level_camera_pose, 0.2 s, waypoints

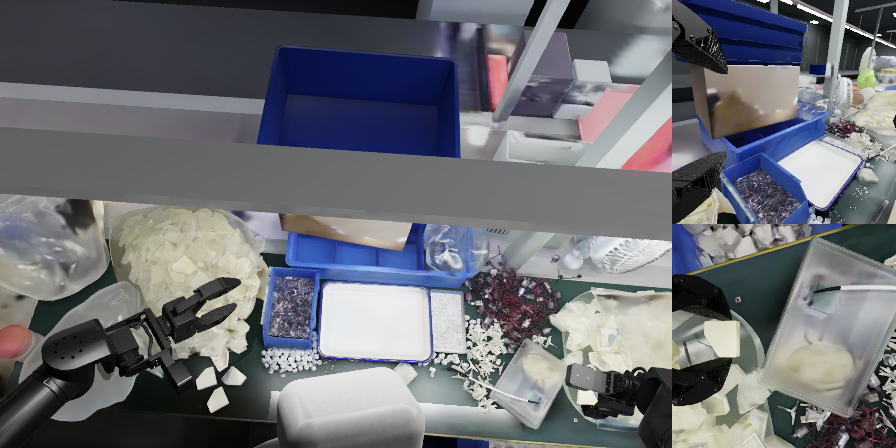R 624 1220 136, 2 100 8, 28 -8 96, 46. L -189 985 317, 78 32 53, -23 94 -23, 92. Camera 1265, 1 90 44, 100 -1 0
R656805284502600508528492596046 L453746329578532553477594477092

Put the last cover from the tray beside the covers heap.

R656807284502600508528491596034
